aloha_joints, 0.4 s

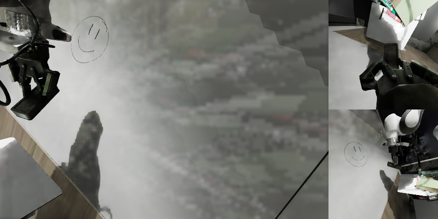R joints 3 -31 10 -162 -6 146 -3, 398 65 282, 28 -8 -96, -32 93 -17, 49. Camera 100 -428 509, 92 36 -19, 40 -80 44
[0.058, -0.540, 0.171, -2.836, -0.111, 2.554, -0.048, 0.55]

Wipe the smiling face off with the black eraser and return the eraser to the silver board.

[0.057, -0.779, 0.178, -2.865, -0.070, 2.692, 0.064, 0.09]
